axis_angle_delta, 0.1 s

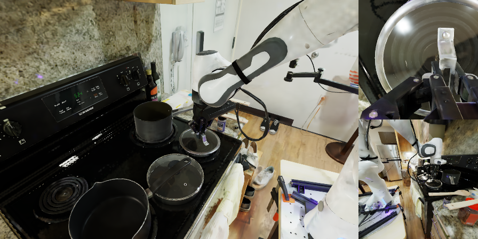R 499 -134 121, -1 1 -100, 53 85 0, 19. Camera 329 504 652, 32 -76 -57, -92 -39 0

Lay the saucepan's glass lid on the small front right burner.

position: 0.2 0.1 -1.1; rotation: -0.26 0.93 0.25 0.1; gripper: 0.0
